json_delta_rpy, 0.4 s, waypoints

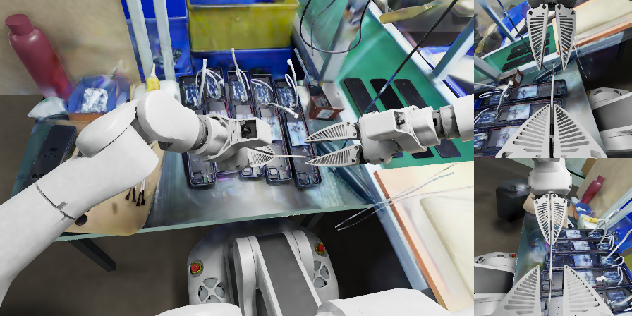R 371 -60 191, 34 64 -69, 92 -8 37, 41. L 389 35 167, 22 -69 -69, -92 9 -38, 3. Camera 35 212 706, 54 -16 -82, -17 -98 7

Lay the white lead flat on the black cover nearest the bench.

{"right": {"position": {"x": 8.5, "y": 16.8, "z": -23.6}, "rotation": {"roll": 0.3, "pitch": 0.3, "yaw": -0.2}}, "left": {"position": {"x": -0.9, "y": 0.4, "z": -0.3}, "rotation": {"roll": -0.1, "pitch": 0.4, "yaw": -0.2}, "grip": 0.00}}
